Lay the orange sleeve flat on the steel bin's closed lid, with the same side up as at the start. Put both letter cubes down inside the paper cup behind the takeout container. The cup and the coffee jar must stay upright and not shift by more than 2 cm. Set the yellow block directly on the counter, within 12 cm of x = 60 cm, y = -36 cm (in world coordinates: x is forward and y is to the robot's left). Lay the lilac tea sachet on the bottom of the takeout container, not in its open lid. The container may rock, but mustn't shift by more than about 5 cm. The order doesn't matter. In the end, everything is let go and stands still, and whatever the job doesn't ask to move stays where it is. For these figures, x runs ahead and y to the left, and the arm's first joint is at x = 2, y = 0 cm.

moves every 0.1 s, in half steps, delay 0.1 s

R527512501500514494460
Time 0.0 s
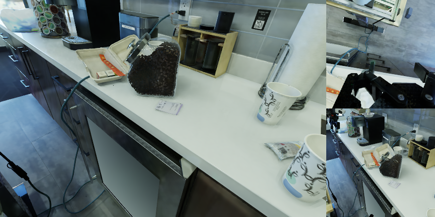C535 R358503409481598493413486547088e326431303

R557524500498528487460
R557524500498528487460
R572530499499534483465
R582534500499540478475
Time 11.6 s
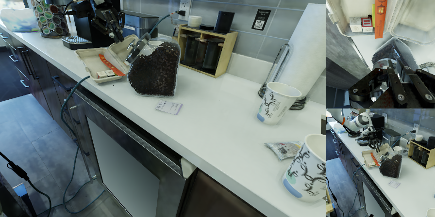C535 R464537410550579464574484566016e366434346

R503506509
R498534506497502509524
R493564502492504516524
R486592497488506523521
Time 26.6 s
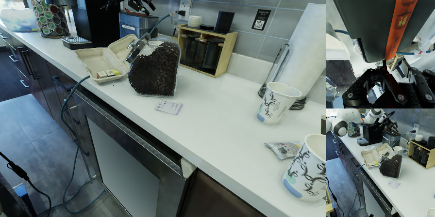C535 R489515480573565479561452563040e382481389

R500496500e497502501
R500496500
R500496500
R500496500
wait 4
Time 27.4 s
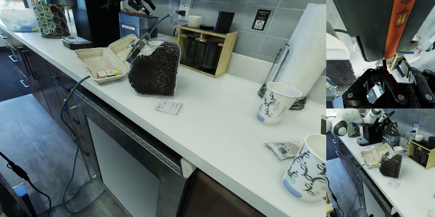C535 R489515479573565479561452563040e382481389

hold
R497500503
R497500503
R497502503
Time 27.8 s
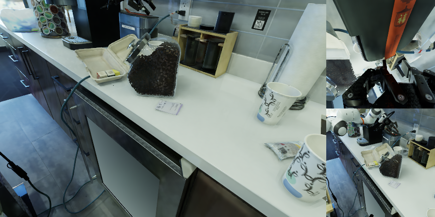C535 R489515479573565479561452563040e382481389

Re499506504
hold
hold
hold
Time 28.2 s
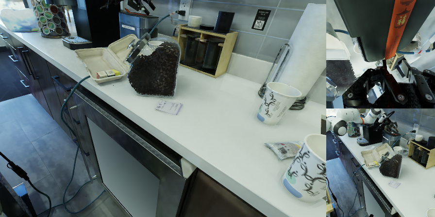C535 R489515480573565479561452563040e382480388

hold
R485490482
R482488479
R465476459
R453468440
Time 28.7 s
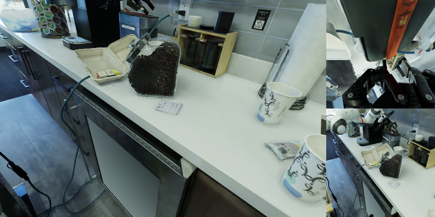C535 R487514478573565479561451563040e381474386

R460474444
R453484432496490505500
R448498423495478509500
R454506434497478509500
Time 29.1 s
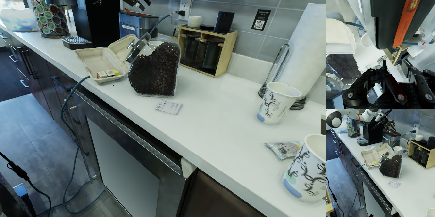C535 R483511471573565480560452565040e378460377

R451516425494470513500
R446522421493460515500
R453520440494464513500
R451520433491460514500
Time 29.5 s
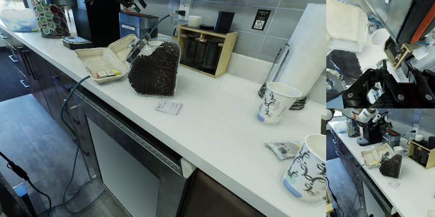C535 R479514461571569489553457573040e375447365

R449520432489454515500
R456512454490462511500
R456512447490458511500
R453514446490452511500
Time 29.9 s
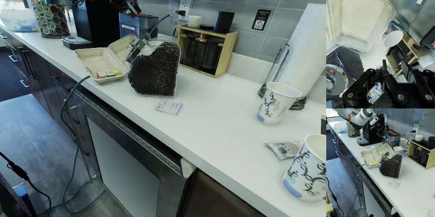C535 R474519451567574498544462582040e370439354

R460508461492460510500
R461508453491456509500
R458510450490452511500
R465504467491460508500
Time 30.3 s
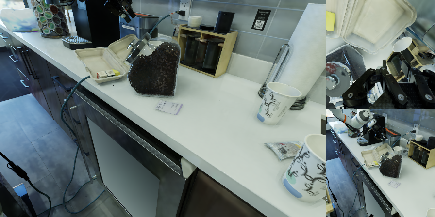C535 R469523442561579508531467589040e365434346

R465508459491456508500
R464514456491450508500
R472508472492458506500
R473512461490456505500
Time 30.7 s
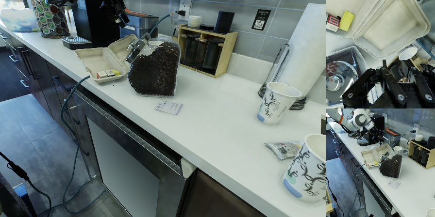C535 R464528433553583516517471594040e360431341

R472516457489450507500
R478508472492458504500
R480512464492454504500
R475518460490450505500
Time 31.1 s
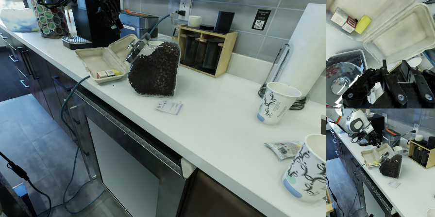C535 R461532424545587523503473596040e356430337

R481512475491456503500
R478516472491452503500
R474520470492448506500
R477514486492454504500
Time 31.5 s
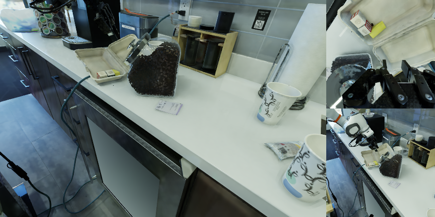C535 R458537415535590527488476596040e353429335

R475518481492452506500
R470522477491446509500
R472514489491454508500
R472516482492450510500
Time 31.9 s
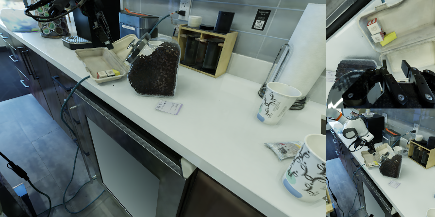C535 R455543406526592530473478594040e352428333

R470520477492444512500
R473512491493452508500
R477516486495448509500
R473520485494446511500
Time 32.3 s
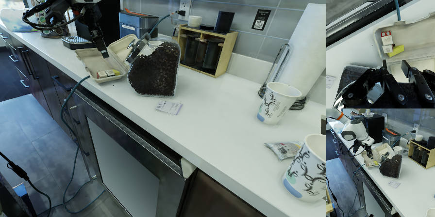C535 R452548398516594530458479588040e352428332

R478514495495452509500
R487522508496464505500
R492530525499472502500
R493536534499476502500
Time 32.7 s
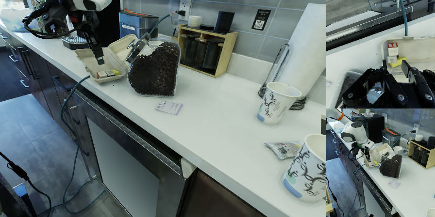C535 R448553393508595530448478583040e353428331

R499538535498480499500
R507530536499482497500
R513524538499484496500
R515518539499484496500
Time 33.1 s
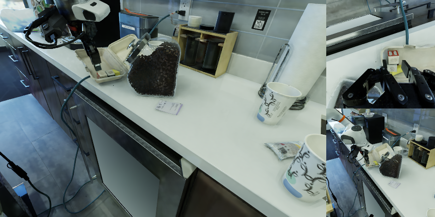C535 R445559393505595530447477581040e355429333

R516516539500484494500
R516516541500484494500
R516516541500484494500
R516516541499486496500
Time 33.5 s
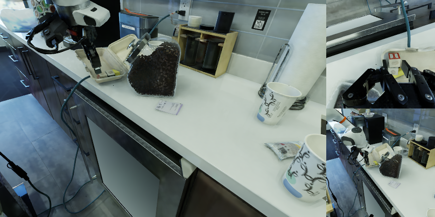C535 R444561393505595530446477581040e357429334

R516510541499486496500
R518506542502486494500
R518500542502486494500
R518498540502484494500
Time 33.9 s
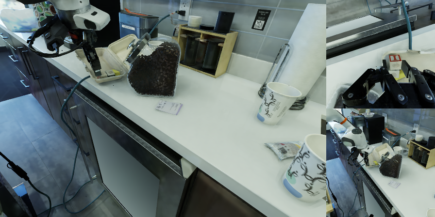C535 R444563393504595530447477581040e358430335

R518498540500484494500
R518498540500484494500
R517498537499488496500
R515498530501492498500
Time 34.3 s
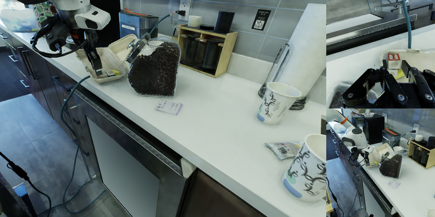C535 R445563396505595530443478579040e359430335

R513500517
R509502505
R505500497
R499498496
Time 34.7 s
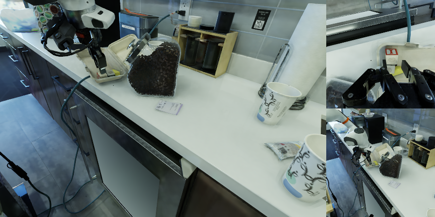C535 R447563399505595531441478577040e361431337

R498496493
R496496492
R496496492
R496496492
R496496494
R495496496
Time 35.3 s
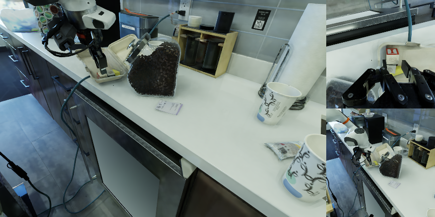C535 R447563399505595531441478578040e361431337

R494496498
R492496497
R492496497
R491500497
R489504494499498502500
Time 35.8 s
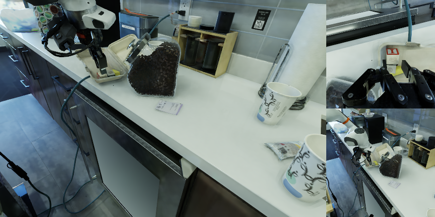C535 R447563399505595531441478578040e361431337

R489510494
R491516497
R492518499
R494522500
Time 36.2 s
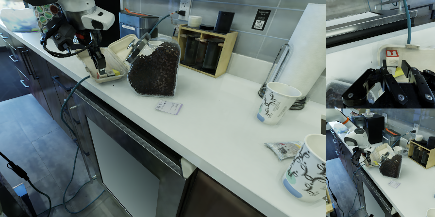C535 R446564398504595530441478577040e361431337

R495524503
R498526506
R499524508
R503520509
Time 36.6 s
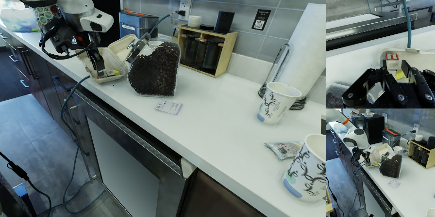C535 R444565397503595530440477577040e361431337

R505518510
R506516508
R508516509
R508516509
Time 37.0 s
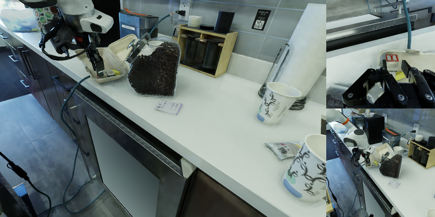C535 R444566398502595530440477577040e362431337

R508514507
R506512506
R504506506
R505500504
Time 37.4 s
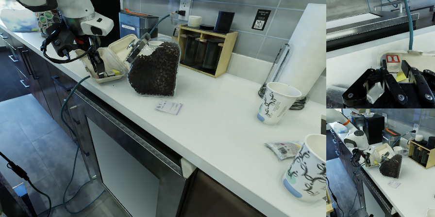C535 R445568398504595530441478577040e363431338

R503496503
R503496503
R503496503
R501496503
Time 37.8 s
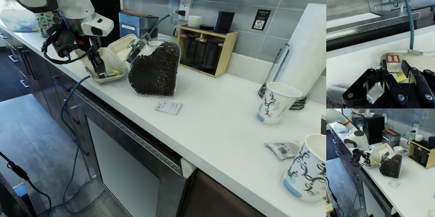C535 R445568398504595530441478577040e363432339

hold
hold
hold
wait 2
R498500499502500501460
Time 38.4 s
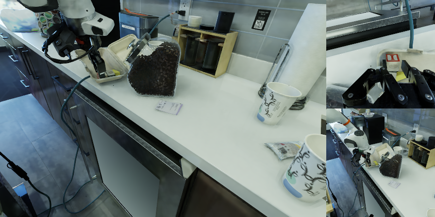C535 R445567399504595530440478577040e363432339

R499500497502500501460
R499500497500498500463
R499500497500498500471
R499500497500498500472
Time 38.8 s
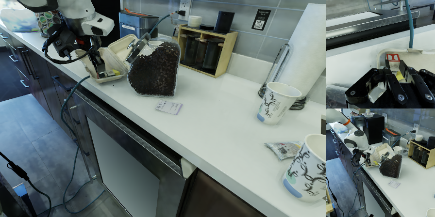C535 R445567399504595531440477577028e363432339

R499500497499500502472
hold
hold
hold
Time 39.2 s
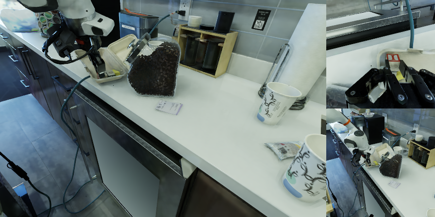C535 R445567398504595531440477577028e363431338

hold
R494472492
R492446485
R502406482499510502490
R508374482499522502490
R527368509499536502490
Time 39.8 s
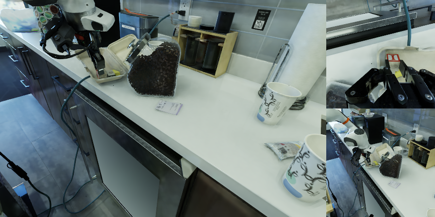C535 R446560397503595531443476579028e359430336

R541376535499546504490
R547406554496546505490
R552436566496542507490
R554456571496538507490
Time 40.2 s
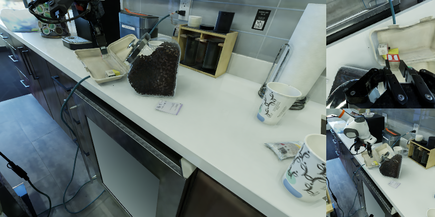C535 R452542404508595530461475589028e354429333

R545478555496528505490
R549484556496528505490
R553482562496530505490
R558474572496532507490
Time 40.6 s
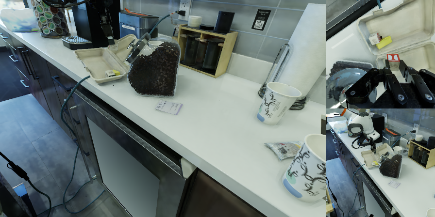C535 R458538411511595529475475593028e358430336

R547478562496524505490
R550480565496526505490
R553482568496530505490
R561480577496534505490
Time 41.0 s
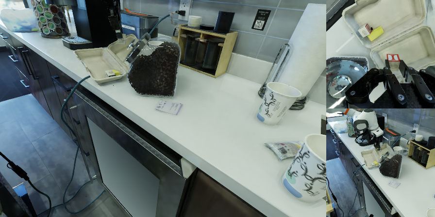C535 R464533420512596527488475596028e363432340

R549488563496524505490
R551492568496526505490
R557496570496528505490
R566494579496534505490
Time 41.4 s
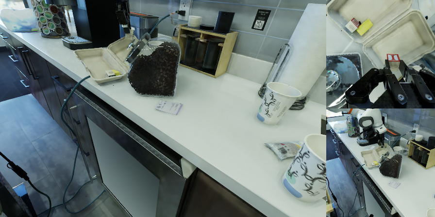C535 R470530429513596524501475597028e369435345

R552498564497526503490
R558502568497526503490
R561506569497528503490
R571504578496532505490
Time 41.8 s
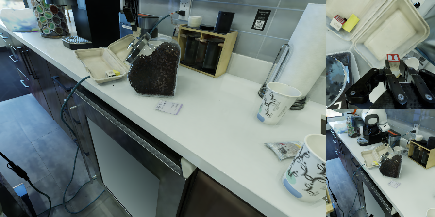C535 R477529438514596522514476596028e375440351

R559506564497526503490
R564508568497528503490
R566510568497530503490
R568508569497530503490
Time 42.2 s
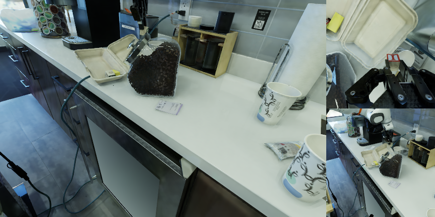C535 R484529446515597520527477593028e382447358

R563508565497526503490
R556518554497522501490
R549526544498518499490
R541530535496514499490
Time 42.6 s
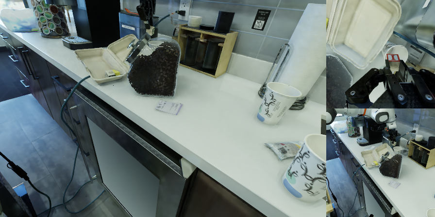C535 R490530454515597518537477590028e388456364

R535528527496512499490
R530524523498510499490
R525520519498510499490
R524518516498510499490
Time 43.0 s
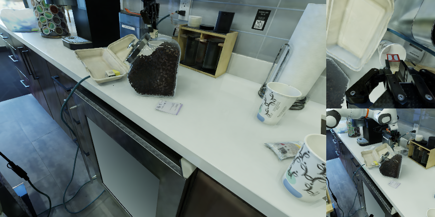C535 R493534457515597517540478589028e391462368

R522516516498510499490
R520516515498508499490
R518514510498508499490
R515512507498506499490
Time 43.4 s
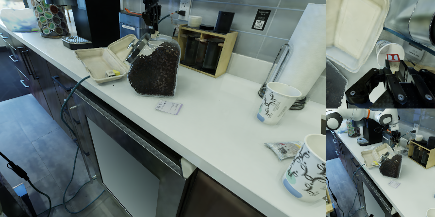C535 R494535459515597517542478588028e393465369

R513508504496506499490
R510506501
R510506501
R508506501
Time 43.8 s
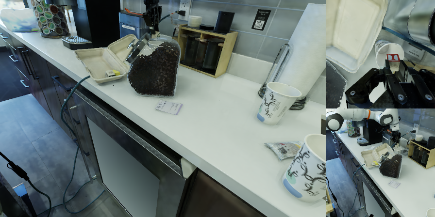C535 R495535459515597516542479588028e393467370

R508506501
R506506502
R504502501
hold
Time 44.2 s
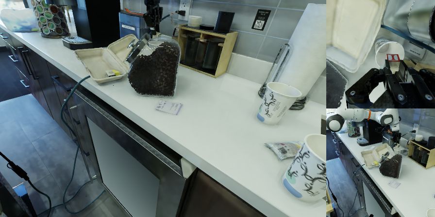C535 R496536460516598515544479587028e394468371

hold
hold
hold
hold
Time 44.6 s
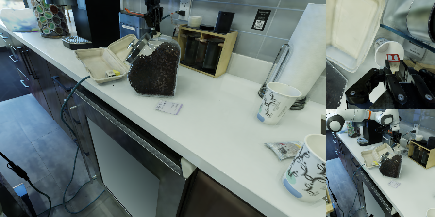C535 R496536460516598515544479587028e395469371

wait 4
R501530504
R506552508
R507560511
R509564516
R515556520
R516546522506500496490
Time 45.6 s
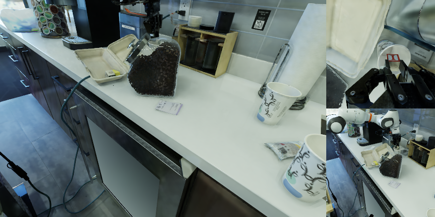C535 R496545460514598513544482588028e396472372

R516538520506500496490
R516530520506500496490
R515524518506500496490
R515514518506500496490
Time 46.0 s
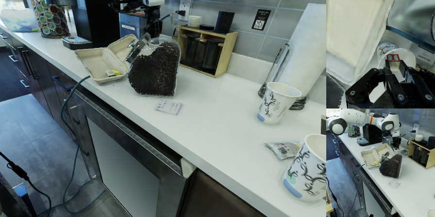C535 R497551461514598513544482588028e396474373

R515514518506500496490
R515514518506500496490
R515518518506500496490
R516518516506500496490
